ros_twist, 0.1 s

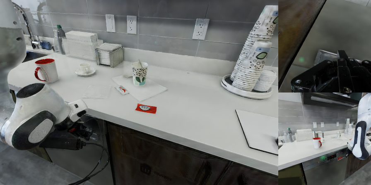R 463 -85 -159, 35 -6 -94, -23 96 -15, 1. Camera 164 -463 361, 78 32 -53, 40 -92 3

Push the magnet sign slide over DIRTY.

twist: {linear: {x: 0.034, y: 0.002, z: 0.003}, angular: {x: 0.00, y: 0.00, z: 0.00}}
gripper: {position: 0.000}
